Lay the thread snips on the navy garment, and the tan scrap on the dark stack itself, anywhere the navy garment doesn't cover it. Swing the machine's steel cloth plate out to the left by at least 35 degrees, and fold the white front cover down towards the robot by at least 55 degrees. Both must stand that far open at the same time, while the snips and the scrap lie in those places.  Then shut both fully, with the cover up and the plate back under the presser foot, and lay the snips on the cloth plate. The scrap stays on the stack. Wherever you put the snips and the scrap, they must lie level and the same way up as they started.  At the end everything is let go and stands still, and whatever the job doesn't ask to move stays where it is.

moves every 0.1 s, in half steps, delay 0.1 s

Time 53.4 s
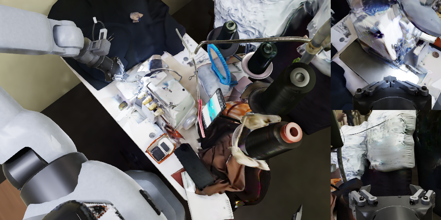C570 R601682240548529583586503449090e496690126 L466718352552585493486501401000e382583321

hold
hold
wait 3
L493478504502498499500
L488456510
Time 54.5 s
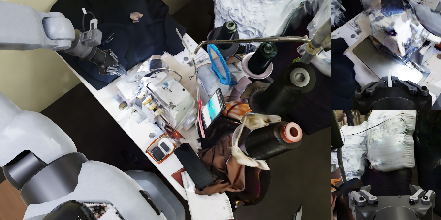C570 R601682240548529583586503449090e496690126 L460712359554584499497501400007e382578316

L456500553500476500505
L454502554501476502500
L454500554501476502508
L452500558500476500507
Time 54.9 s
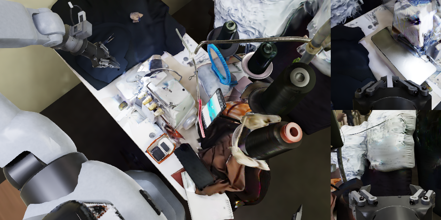C570 R601682240548529583586503449090e496690126 L452712369553584507513500401013e382578315

L452500555501478502505
L456502553501476502508
L455500556502474499507
L454502551500478500505
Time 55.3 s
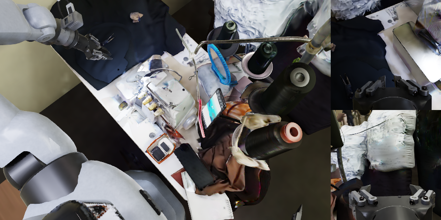C570 R601682240548529583586503449090e496690126 L444712380551584516530500405023e381578315

L453502552500478500508e506500506
L456500553500476500507e507500507
L452502548501478502505
L471502529501488502500
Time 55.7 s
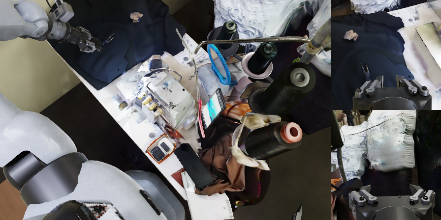C570 R601682240548529583586503449090e496690126 L435712390548584524545500411031e381579316

L476504522501490502507
L479502526500488500507
L476500525500488500505
L480500520500492500500
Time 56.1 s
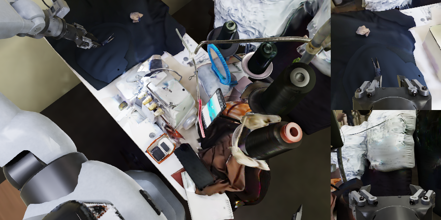C570 R601682240548529583586503449090e496690126 L431712394546584527552499414037e381580316

L485500517501494502500
L487500513500494500500
L489500512500494500500
L488500510
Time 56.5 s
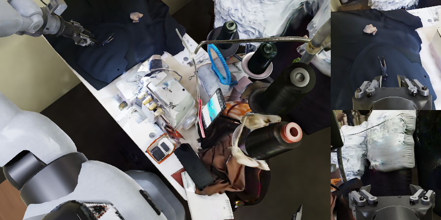C570 R601682240548529583586503449090e496690126 L429712397545584529555499416037e381580317

L489500509500496500500
L489500509500494500500
L493502507
L494502506
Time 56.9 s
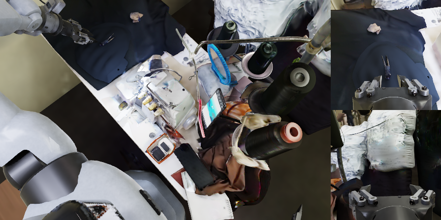C570 R601682240548529583586503449090e496690126 L428712398545584530557499418037e381581317

L497500502
hold
hold
L510524508
L521542515
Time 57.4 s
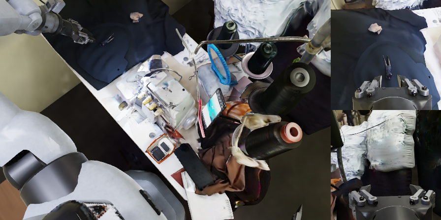C570 R601682240548529583586503449090e496690126 L429715399544584530557500418037e380583319

L526548511
L512522511
L508518509
L509520511
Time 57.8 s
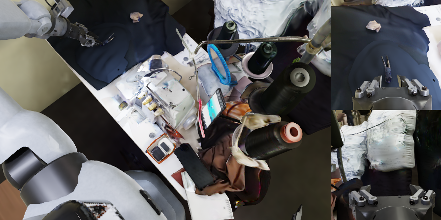C570 R601682240548529583586503449090e496690126 L431720401544584530557500418037e380588322

L514524507
L510518508
L507514507
L503508505
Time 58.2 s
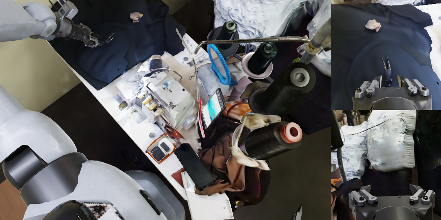C570 R601682240548529583586503449090e496690126 L434724402544584530557499418037e379592324

L503506505
L503508505
L505512504
L505510504
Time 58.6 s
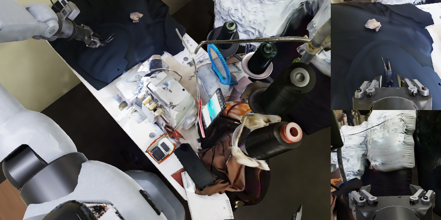C570 R601682240548529583586503449090e496690126 L434726403544584530557499418037e379593325

L503508505
L502504503501500502463
L499502503501500502463
L503500501500500500474
